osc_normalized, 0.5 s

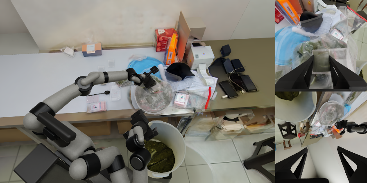R 277 -256 388, 80 -1 -61, 30 88 37, 89. L 626 -95 206, 62 -33 -72, -46 -89 1, 43. Camera -61 -409 1140, 49 32 -81, 54 -84 0

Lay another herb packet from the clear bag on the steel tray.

[0.000, 0.000, 0.000, 0.000, 0.000, 0.000, -0.98, -0.152, 0.076, 0.292, 0.003, -0.003, 0.000, 0.49]
